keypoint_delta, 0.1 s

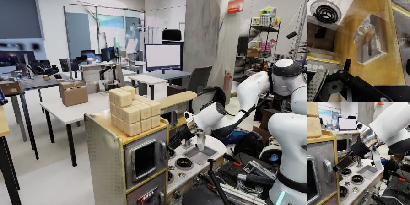R 78 557 912, -66 71 24, -34 0 -94, 87. Camera 863, 0 33 95, 100 0 0

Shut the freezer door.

R527490492498499496499498505
